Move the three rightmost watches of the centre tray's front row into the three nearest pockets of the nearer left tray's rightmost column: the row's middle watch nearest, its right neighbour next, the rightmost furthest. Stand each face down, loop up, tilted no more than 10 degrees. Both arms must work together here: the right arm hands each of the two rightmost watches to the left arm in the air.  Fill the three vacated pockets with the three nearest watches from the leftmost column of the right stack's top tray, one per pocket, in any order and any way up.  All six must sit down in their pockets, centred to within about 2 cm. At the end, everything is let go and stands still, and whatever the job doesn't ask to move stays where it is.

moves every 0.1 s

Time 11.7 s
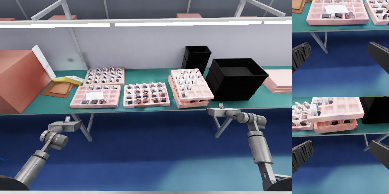C547 R629711413498569572600502501096e635670278 L369722393499567574600500501096e368673255 E500547

B505501497
B510501499
B515502500
B519503499
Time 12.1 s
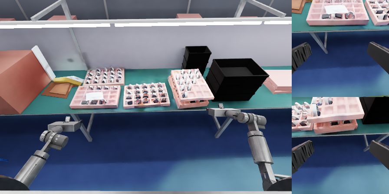C547 R629711413498569572600502501096e635670278 L369722394499567574600500501096e368673256 E500547

B521504499
B521505500
B522505500
B522505500
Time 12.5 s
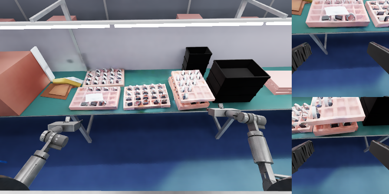C547 R628708414499569572600502500096e632668278 L368720397500567574600500500096e365670259 E500547

B522505500
B522505500
B522506500
B522506500
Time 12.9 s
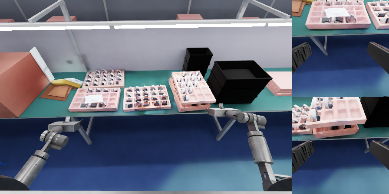C547 R626707411499569572600502500096e629667276 L366719395500567574600500499096e363670257 E500547

B522506500
B522506499
B521505500
B521505500
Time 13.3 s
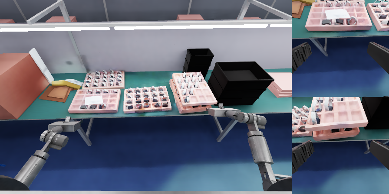C547 R627707411499569572600502500096e631666276 L367718395500567574600500500096e364669257 E500547

B521505500
B522506500
B522506500
B522506500
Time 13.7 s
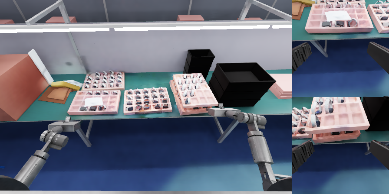C546 R626706415499569572600502500096e630666280 L366718398500567574600500500096e364669260 E500547

B522506500
B522505500
B522505500
B522505500
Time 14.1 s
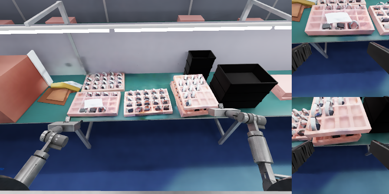C547 R631710414498569572600502500096e636670279 L371722397500567574600500500096e369673259 E500547

B522505500
B521506500
B521506500
B521506500
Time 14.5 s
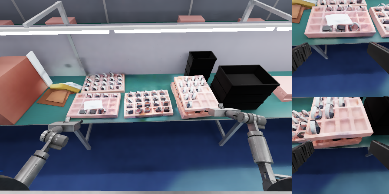C547 R623708413499569572600502499096e627668278 L363720398501567574600500499096e360671260 E500547

B522506500
B522505500
B522505500
B522505500
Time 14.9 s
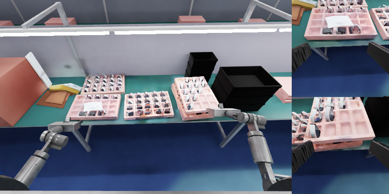C547 R621711411499569572600502500096e625671276 L361723396501567574600500499096e358673258 E500547

B522505500
B522506500
B522506500
B522506500
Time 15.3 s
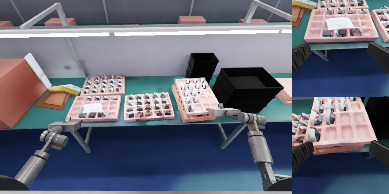C546 R626706415499569572600502500096e629666280 L366718399500567574600500499096e363668261 E500547

B521506499
B521505500
B521505500
B522505500
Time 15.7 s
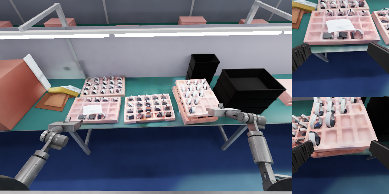C546 R629706417497569572600502502096e636666282 L370718397499567574600500501096e369669259 E500547

B522505500
B522506500
B522506500
B522506500
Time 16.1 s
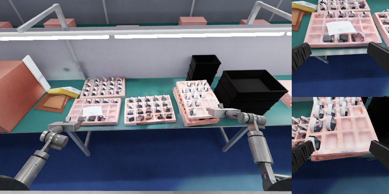C546 R626708417498569572600502501096e632668282 L366720396499567574600500501096e366670258 E500547

B522506500
B522505500
B522505500
B522505500
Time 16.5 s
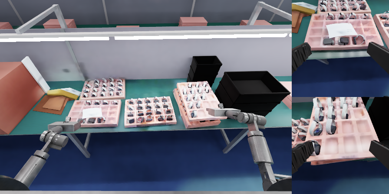C546 R627708414498569572600502500096e632667279 L367719396500567574600500500096e365670258 E500547

B522506500
B522506500
B522506500
B521506500
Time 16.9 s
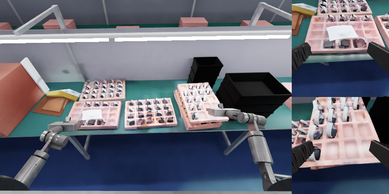C547 R632707414498569572600502501096e637667279 L372719396500567574600500500096e371670258 E500547

B521505500
B521505500
B522505500
B522505500
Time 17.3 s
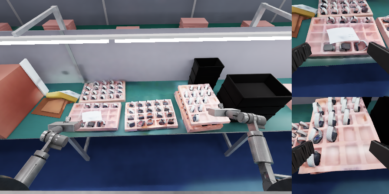C546 R625708414498569572600502500096e630668279 L365720397500567574600500500096e363671259 E500547

B522506500
B522506500
B522506500
B522506500
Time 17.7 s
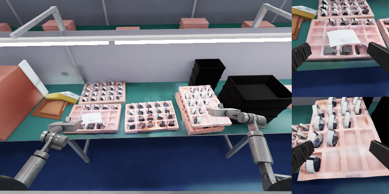C547 R627708417499569572600502500096e631668281 L367720400500567574600500500096e365670262 E500547

B522505500
B522505500
B522505500
B522505500
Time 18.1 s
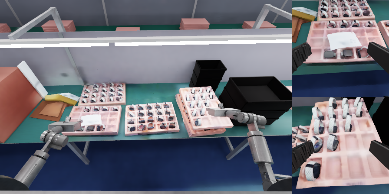C547 R626710413499569572600502499096e629670278 L366722397501567574600500499096e363672259 E500547

B522506500
B521506500
B521506500
B521506500
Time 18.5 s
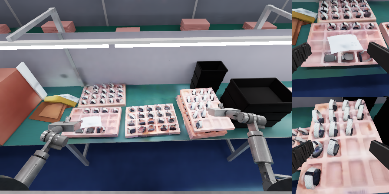C547 R626708412499569572600502500096e630668277 L366720396500567574600500500096e363670258 E500547

B522505499
B522505499
B522505500
B522506500
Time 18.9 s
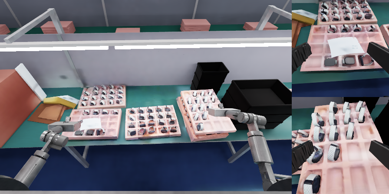C547 R626710413498569572600502501096e631669278 L366721394500567574600500501096e365672256 E500547

B522506500
B522506500
B522506500
B522505500
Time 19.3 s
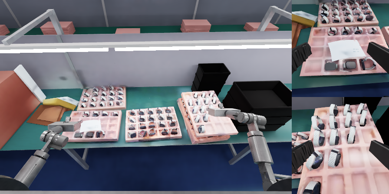C546 R627704416498569572600502500096e632664281 L367716398500567574600500500096e365666260 E500547

B522505500
B522505500
B521505500
B521506500
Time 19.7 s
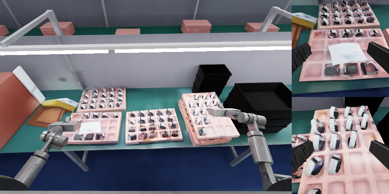C547 R630709415498569572600502500096e635669280 L370721397500567574600500500096e368671259 E500547

B521506500
B522506500
B522506500
B522505500
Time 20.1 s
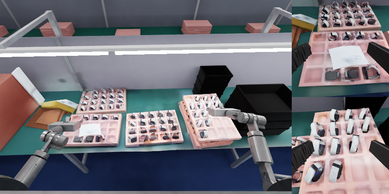C547 R629709413499569572600502500096e633669278 L369721396500567574600500500096e367672258 E500547

B522505500
B522505500
B522505500
B522506500
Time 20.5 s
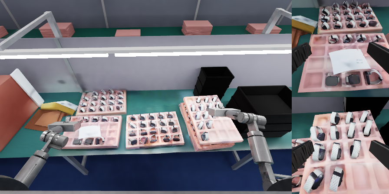C547 R627707413497569572600502502096e633667278 L367719392499567574600500501096e367669254 E500547

B522506500
B522506500
B522506500
B521505500
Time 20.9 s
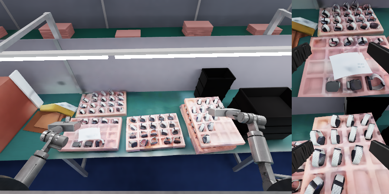C547 R632709410498569572600502500096e637669275 L372721392500567574600500500096e370671254 E500547

B521505500
B521505499
B522506500
B522506500
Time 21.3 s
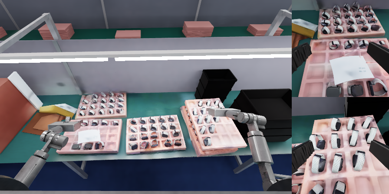C547 R624712415498569572600502501096e630672280 L365724395499567574600500501096e364675257 E500547

B522506500
B522506500
B522505500
B522505500
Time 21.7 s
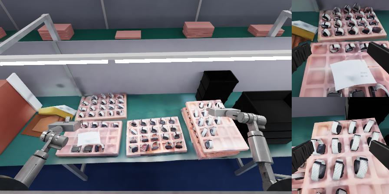C547 R622705414499569572600502499096e625665279 L361717399501567574600500499096e358667261 E500547

B522505500
B522505500
B522506500
B522506500
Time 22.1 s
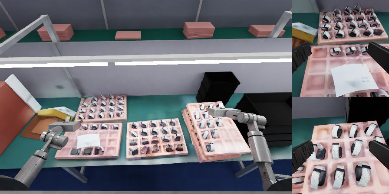C547 R626709415498569572600502501096e631668280 L366720397500567574600500500096e365671259 E500547

B522506500
B521506500
B521505500
B521505500
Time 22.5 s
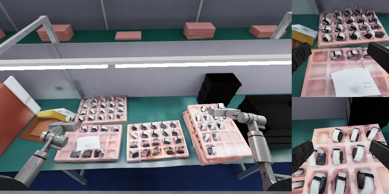C547 R626709412499569572600502500096e631669277 L366721396500567574600500500096e364671258 E500547

B522505500
B522506500
B522506500
B522506500
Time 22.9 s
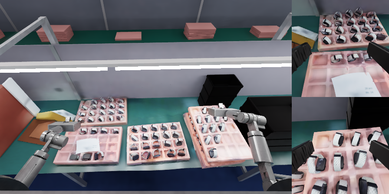C547 R626707414499569572600502500096e630667279 L366719398500567574600500500096e364669260 E500547

B522506500
B522505500
B522505500
B522505500
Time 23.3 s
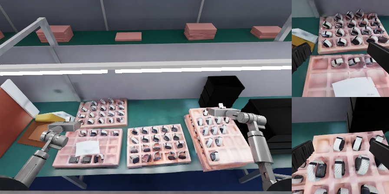C547 R629705415498569572600502501096e633665280 L369717397500567574600500500096e367668259 E500547

B522505500
B521506500
B521506500
B521506500
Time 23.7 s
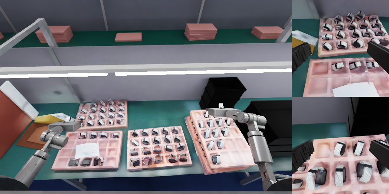C547 R628708415498569572600502501096e633668280 L368720397500567574600500500096e367670259 E500547

B522506500
B517505500
B512504500
B507503500
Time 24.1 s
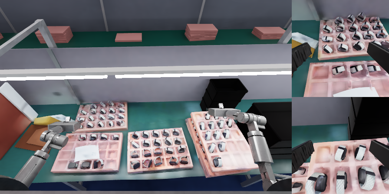C547 R626708413498569572600502500096e631668278 L366720396500567574600500500096e364670258 E500547

hold
hold
hold
hold
R491501493499496498460 L509499495498501499460
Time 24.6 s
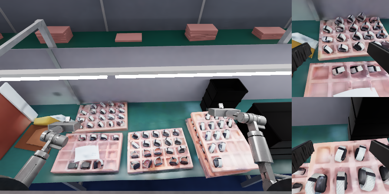C547 R625708413498569572600501502083e631668278 L367720395500567574600500500084e364670258 E500547

R481502485498493496460 L519499490496503499460
R469504476497488494462 L531498485493505498471
R459506468496484492472 L541498479491506497482
R454507463496482491491 L548497477490506496494
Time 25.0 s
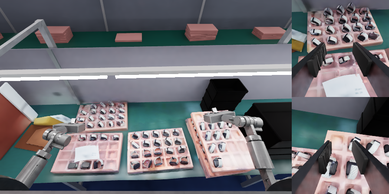C547 R610710401491573567597492522034e631669272 L382719387508576565600495493044e366670258 E500547

R452507462496481490500 L551497475489507496500
R452509462496481490500 L552496476489508496500
R452510462496481491500 L551497475489507496500
R452512462495481490500 L551496475489507496500
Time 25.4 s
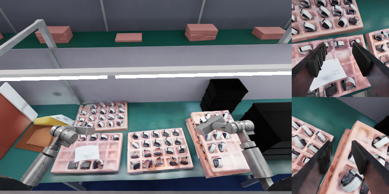C547 R589714384484580558584480550033e630670266 L404719375519585548598487483043e373670261 E500547

R453514462495481490500 L551496475489507496500
R453516462496481491500 L552496475489507496500
R454519462496481490500 L553496475489507496500
R455521462495481490500 L551496476489507496500
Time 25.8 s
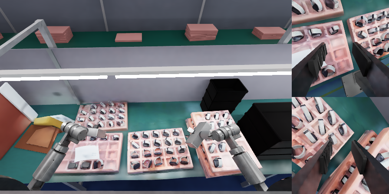C547 R569722367482586547562473574033e626671264 L427718364529591530595478476043e384670266 E500547

R454522462495481491500 L552496475489507496500
R455523462496481491500 L553496474489507496500
R455523462496481490500 L552496474489507496500
R455522463495481490500 L551496475489507496500
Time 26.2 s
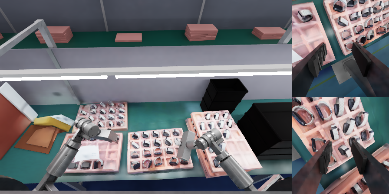C547 R550733350483592535533472590033e617671265 L449716352536593510590468471043e396668271 E500547

R455521463495481491500 L552496475488507496500
R456522465496481491500 L551495475489507496500
R456524466496481491500 L551495475489507496500
R461530474496482491500 L546496477490506496500e515491517
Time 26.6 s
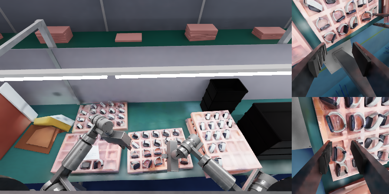C547 R531745335488596524502476597033e605669268 L472715340542590489584457468043e408664277 E500547

R467535483496484492500 L541496480491505497500e509492517
R478527491498491496500 L527499486494504499500
R487518497 L519498492496503498500
R495509498 L509499496
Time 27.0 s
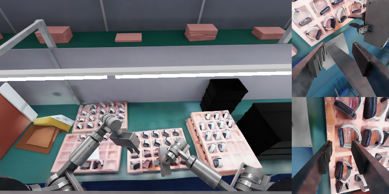C547 R523755331491597521489479597033e596667272 L483714334544587479581451468043e411661281 E500547

Le496500503
Le495501503
hold
hold
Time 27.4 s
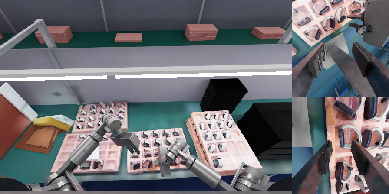C547 R523755331491597521489479597033e596667272 L483714334544587478581451467043e410661282 E500547

hold
R499509503498496498500
R499518506497493497500
R498521508497494498500
R498523507497494498500
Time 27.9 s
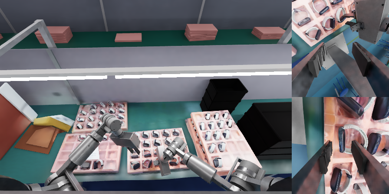C547 R522764333493599515480483597033e592665278 L483714334544587479581451467043e410661282 E500547

R499517505499497498500
R499513503
R499506501500500500474
R500500500500500500474
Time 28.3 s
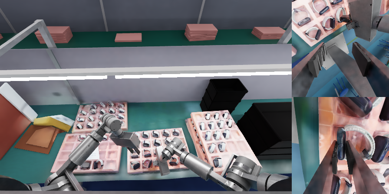C547 R522768335494599515479484596012e589663281 L483714334544587479581451467043e410661282 E500547

R500500500500499500494
R500500500500500500495
R500500500500500500495
hold
R500493500
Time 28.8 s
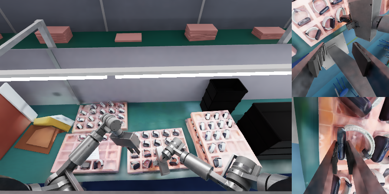C547 R522768335494599515478484596012e589663281 L483714334544587479581451467043e410661282 E500547

R500486500 L500500500501501500500
R500477500503497502490 L500500500502502500500
R499469501507494504490 L499501500501502499500e489502506
R495466499513489508490 L499501501501502499500e486502508
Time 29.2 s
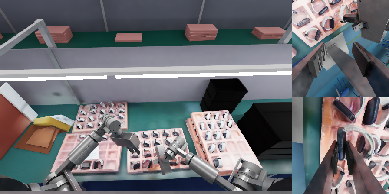C547 R520756335487596523473474593012e597667275 L483714334544587479580451465043e408662283 E500547

R490463498519484512490 L498501502502502500500
R484468495520484512490 L500500500501502499500
R478472493519484511490 L500500500501503499500
R472477492519483511490 L499501501502503500500
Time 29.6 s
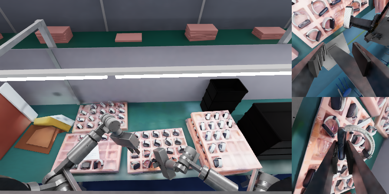C547 R511741334461581544460442571012e613671265 L483715335544587479578451462043e406662284 E500547

R468481492520483511490 Le490501505
R465484492520484511490 L500500500501502499500e489501506
R464487492519484511490 L498501501
R471493493515487509490 L499501501502502499500
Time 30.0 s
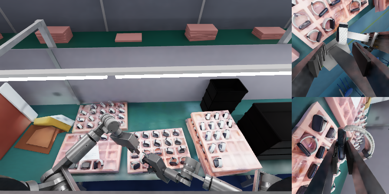C547 R495734331436557552459418539012e618672264 L483715335545587479577450460043e403662286 E500547

R480498495511491506490 L500500500502503499500
R489499497506495503490
hold
hold
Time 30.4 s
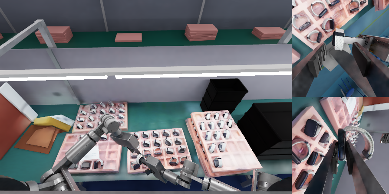C547 R491734330431550552460413530012e617672264 L483715335545587479576450458043e403662286 E500547

hold
hold
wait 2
L504508498501502499500
L508516495503505498500
